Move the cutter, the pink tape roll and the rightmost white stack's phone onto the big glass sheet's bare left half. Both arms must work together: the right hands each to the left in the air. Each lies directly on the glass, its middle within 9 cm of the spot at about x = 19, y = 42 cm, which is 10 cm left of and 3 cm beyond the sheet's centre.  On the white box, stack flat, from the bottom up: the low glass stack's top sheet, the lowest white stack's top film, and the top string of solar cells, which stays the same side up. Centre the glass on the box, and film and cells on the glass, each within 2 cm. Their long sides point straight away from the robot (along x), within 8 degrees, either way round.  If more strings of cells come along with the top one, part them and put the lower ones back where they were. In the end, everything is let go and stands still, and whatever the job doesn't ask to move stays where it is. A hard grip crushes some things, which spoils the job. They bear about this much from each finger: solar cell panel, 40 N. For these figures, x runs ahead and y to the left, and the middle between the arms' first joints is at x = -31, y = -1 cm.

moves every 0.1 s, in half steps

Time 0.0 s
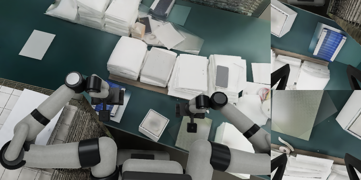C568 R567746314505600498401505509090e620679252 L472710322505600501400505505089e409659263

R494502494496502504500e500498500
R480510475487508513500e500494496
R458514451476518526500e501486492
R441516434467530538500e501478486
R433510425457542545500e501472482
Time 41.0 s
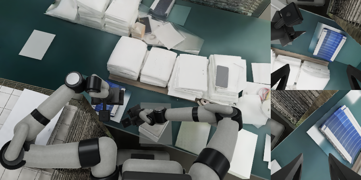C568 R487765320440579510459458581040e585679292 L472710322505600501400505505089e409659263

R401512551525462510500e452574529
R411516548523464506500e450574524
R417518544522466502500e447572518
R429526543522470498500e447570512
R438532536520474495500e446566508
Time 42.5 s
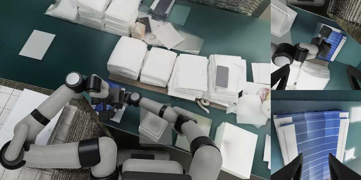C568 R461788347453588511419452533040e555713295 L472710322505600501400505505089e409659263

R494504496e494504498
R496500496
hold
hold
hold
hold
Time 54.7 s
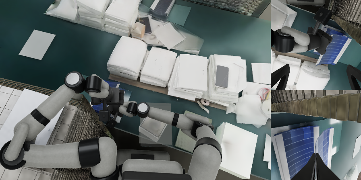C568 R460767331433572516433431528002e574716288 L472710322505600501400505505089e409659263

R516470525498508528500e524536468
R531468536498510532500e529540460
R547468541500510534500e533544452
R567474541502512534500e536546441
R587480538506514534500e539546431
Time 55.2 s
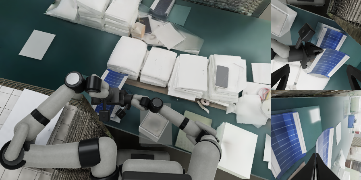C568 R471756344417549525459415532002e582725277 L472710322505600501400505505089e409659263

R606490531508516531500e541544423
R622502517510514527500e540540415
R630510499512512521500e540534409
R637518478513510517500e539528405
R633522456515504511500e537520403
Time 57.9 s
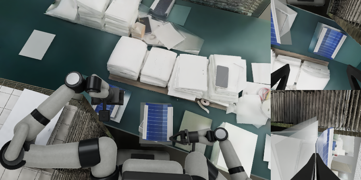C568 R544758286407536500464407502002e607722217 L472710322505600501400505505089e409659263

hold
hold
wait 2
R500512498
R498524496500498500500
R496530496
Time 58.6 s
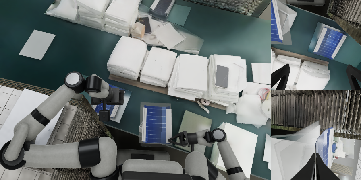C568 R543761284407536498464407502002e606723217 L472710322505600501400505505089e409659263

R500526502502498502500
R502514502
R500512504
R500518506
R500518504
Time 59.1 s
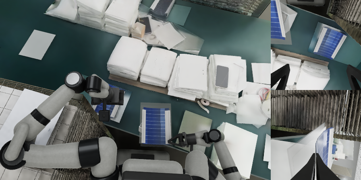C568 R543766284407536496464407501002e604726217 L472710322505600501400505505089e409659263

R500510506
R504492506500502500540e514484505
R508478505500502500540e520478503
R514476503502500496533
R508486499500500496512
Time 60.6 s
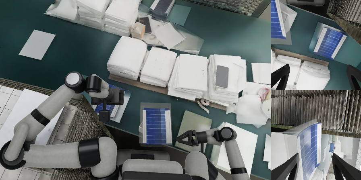C568 R553755284406535496465406501051e605724216 L472710322505600501400505505089e409659263

R502500504
R502500504
R502500504
R502500504
R502500504
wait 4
R499500508e504498504
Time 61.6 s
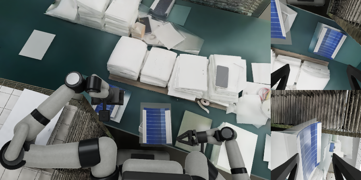C568 R553755285406535497465406501051e605724216 L472710322505600501400505505089e409659263

R496496526502506502500e509494513
R492490553504512506500e516490527
R491486577503518508500e521486541
R493482601501524508500e528480552
R500482618496532506500e530470560
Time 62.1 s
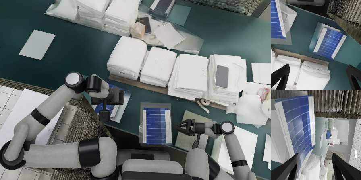C568 R551752303405528514472404506051e610721225 L472710322505600501400505505089e409659263

R513488631490540503500e533462564
R530500638480546499500e533452566
R550514635470550494500e531444566
R571530627459552487500e528436562
R594544610453554483500e524430556
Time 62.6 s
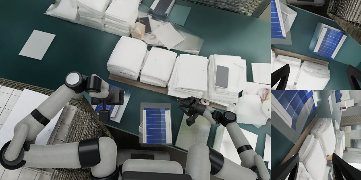C568 R563756337420539545480412542051e617708240 L472710322505600501400505505089e409659263

R614556584447556482500e519426547
R630562555442556480500e517426537
R636562524442552480500e512428529
R634554499445548482500e508432522
R625540481451544485500e505440514
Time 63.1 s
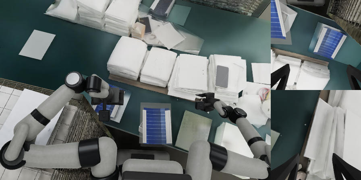C568 R594773345451574546501448585051e620692248 L472710322505600501400505505089e409659263

R606526472461538489500e503448508
R580518470469528492500e502462504
R546510477482516495500e500478502
R519504491492506497500e500490500
R506504494
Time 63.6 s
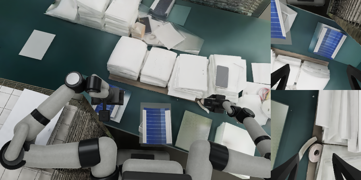C568 R608776341462584539514464592051e620685249 L472710322505600501400505505089e409659263

R502506494
R502506494
R502506494
R502506494
R502504496
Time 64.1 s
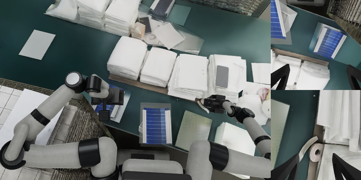C568 R608776341462584538514464592051e620685249 L472710322505600501400505505089e409659263

hold
hold
R504506500498504500500e500502502
R518518503492516501500e497506508
R532534506484528499500e493512517
R533544510478538500500e488516527
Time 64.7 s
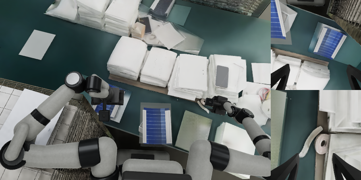C568 R614783339469589534528474592051e619686251 L472710322505600501400505505089e409659263

R527548508474540498500e485516537
R516546503470538498500e481512545
R506538500470534496500e479508548
R500524500472528494500e479502546
R494512500478520496500e481498539
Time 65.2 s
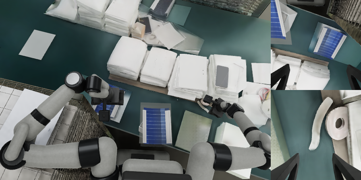C568 R619795335482597514555498583051e615689261 L472710322505600501400505505089e409659263

R494502506488510497500e488496527
R497498508e495498512
R497496508
hold
hold
R496500502
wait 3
R498510498500498500500
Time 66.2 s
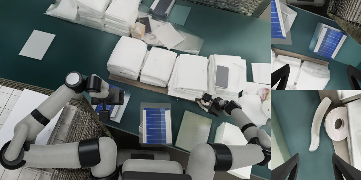C568 R618795336484598511557500582051e614688264 L472710322505600501400505505089e409659263

R496520498500494500500
R496526496500492500500
R494526494500492502500
R496516496
R500512502
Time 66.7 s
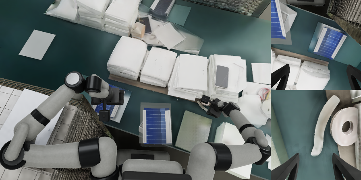C568 R618800335483598511554500584051e613691265 L472710322505600501400505505089e409659263

R500514504
R496516502
R496514498
R498510502
R502510504
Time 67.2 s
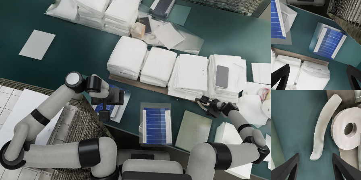C568 R618802336483598511554500584051e612693265 L472710322505600501400505505089e409659263

R500508502
R498508500
R500506502
R500506502
R498504502
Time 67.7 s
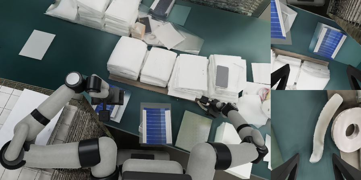C568 R617803336483598510554501584051e612694266 L472710322505600501400505505089e409659263

R500504502500498500460
R502502502500498500460
R500500502502498500462
R500500500502500500482
R500500500502500500483
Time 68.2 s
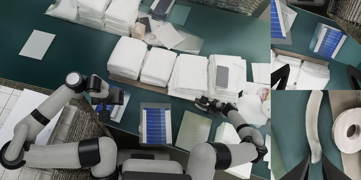C568 R617804336482598510553501585018e611695266 L472710322505600501400505505089e409659263

R500502500500500500483
hold
R500488500
R498476498
R498472498
R504482500
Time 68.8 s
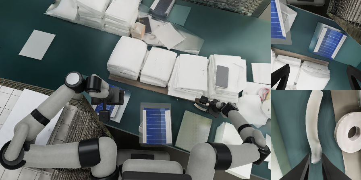C568 R616801335482598510553501585018e612693265 L472710322505600501400505505089e409659263

R506490502
hold
hold
hold
hold
hold
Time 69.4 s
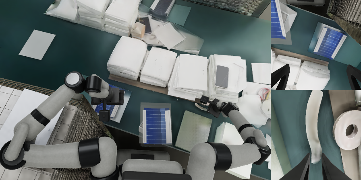C568 R617801335482598510553501585018e613691265 L472710322505600501400505505089e409659263

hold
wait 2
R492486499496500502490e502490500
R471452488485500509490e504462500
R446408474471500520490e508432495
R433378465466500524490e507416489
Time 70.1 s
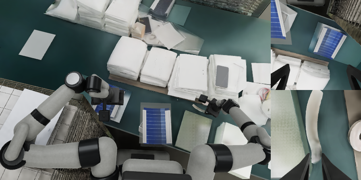C568 R608790330473596495553519583018e613684264 L472710322505600501400505505089e409659263

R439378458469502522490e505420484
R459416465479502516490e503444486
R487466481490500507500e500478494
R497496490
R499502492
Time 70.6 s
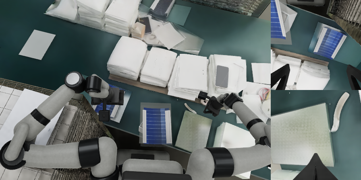C568 R601775325465592485551532580000e614674262 L472710322505600501400505505089e409659263

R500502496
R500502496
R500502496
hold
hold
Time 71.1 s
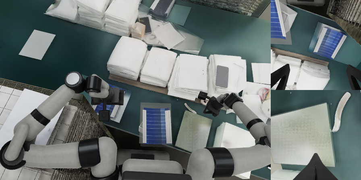C568 R601775325464592484550533580000e614674262 L472710322505600501400505505089e409659263

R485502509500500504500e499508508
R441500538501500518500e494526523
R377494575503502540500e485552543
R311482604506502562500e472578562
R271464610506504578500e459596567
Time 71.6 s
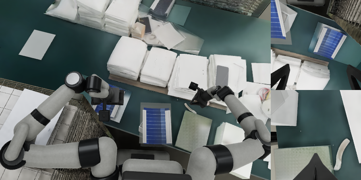C568 R576771341437577488541545579000e610685270 L472710322505600501400505505089e409659263

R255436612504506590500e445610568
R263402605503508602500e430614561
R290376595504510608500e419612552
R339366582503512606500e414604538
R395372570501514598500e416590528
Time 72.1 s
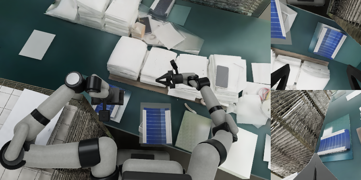C568 R530745365400508497503561580000e595708283 L472710322505600501400505505089e409659263

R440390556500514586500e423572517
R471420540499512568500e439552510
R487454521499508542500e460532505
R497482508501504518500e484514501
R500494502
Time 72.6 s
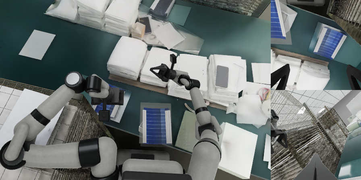C568 R521727374409460505480557580000e582720286 L472710322505600501400505505089e409659263

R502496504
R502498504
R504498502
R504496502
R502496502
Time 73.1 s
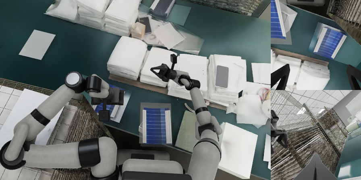C568 R522727374409459506480556580000e583719285 L472710322505600501400505505089e409659263

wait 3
R502508496501500492500e508498497
R507532485504498474500e523494488
R518566469506496449500e543486479
R535600455511494429500e562476470
R560618444514492415500e573466461
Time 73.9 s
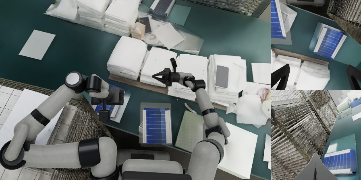C568 R526741366400495500497554584000e591716281 L472710322505600501400505505089e409659263

R586626438517492407500e577458454
R608618436519490406500e577448450
R622608433520486410500e571442451
R622586437520486420500e561442452
R611558450519486432500e549444456
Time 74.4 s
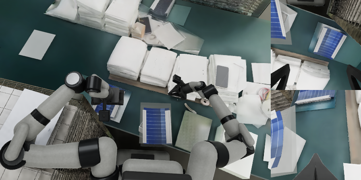C568 R552767350424565495520530593000e607705270 L472710322505600501400505505089e409659263

R588538462514488449500e534454468
R556522476510492469500e521470480
R525508490505498488500e509486491
R508502499
hold
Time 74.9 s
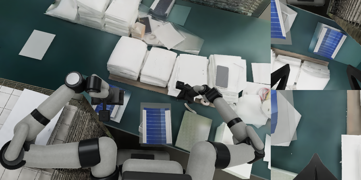C568 R561771346437578496521522595000e612699265 L472710322505600501400505505089e409659263

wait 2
R532536496503506482500e502498496
R609604482506516447500e505498486
R678640465510520421500e510498475
R661612458507516431500e508498477
R582550474502508468500e505498488
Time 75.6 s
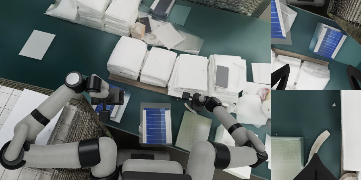C568 R589793340477597506536503593000e613699262 L472710322505600501400505505089e409659263

R520506499502502494500
R501492512
R501496508
R500496506
R500496506
R500496506
R500498504
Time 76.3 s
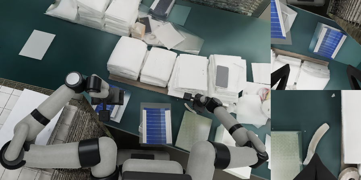C568 R591793340478597507537502593000e613699262 L472710322505600501400505505089e409659263

hold
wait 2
R498510500500500500535
R496522500500500500535
R494530500500498500527
R498536494498500500508
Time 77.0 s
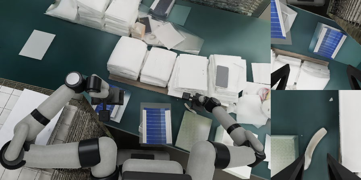C568 R589796342478597508536500593034e612701263 L472710322505600501400505505089e409659263

R497526492
R498522496
R500522498
R500520496
R497520492
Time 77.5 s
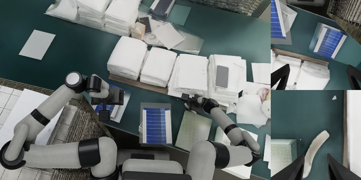C568 R589800342478597508536501593035e611704263 L472710322505600501400505505089e409659263

R500520494
R500518494
R500514494
R500510496500500498493
R502512496500500498493
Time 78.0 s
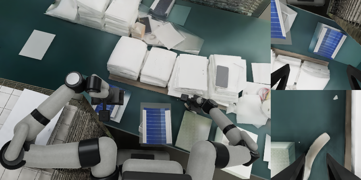C568 R588802343478597508536500593030e610706264 L472710322505600501400505505089e409659263

R500512494498500500495
R501512492
R501510492498500500473
R501510492498502500473
R501510492498502498485
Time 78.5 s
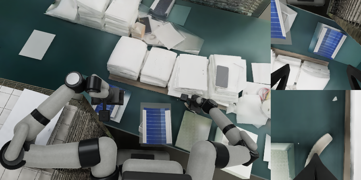C568 R588802343478597508536500593000e610706264 L472710322505600501400505505089e409659263

R503510490
R501508492
R502508494
R501502492
R501496492
R501484492
R502476494
R502470496
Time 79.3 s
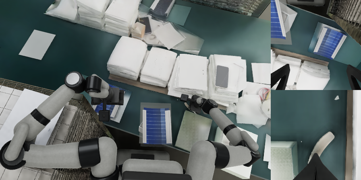C568 R588801342479597508536501593000e610705263 L472710322505600501400505505089e409659263

R502472500
R502484498
R502496494
R500498494
R498498494
R498498494
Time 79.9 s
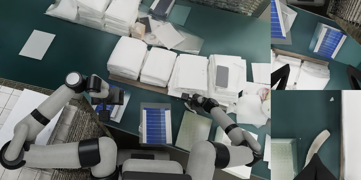C568 R589798342479597508536500593000e611703263 L472710322505600501400505505089e409659263

R500498494
hold
hold
hold
hold
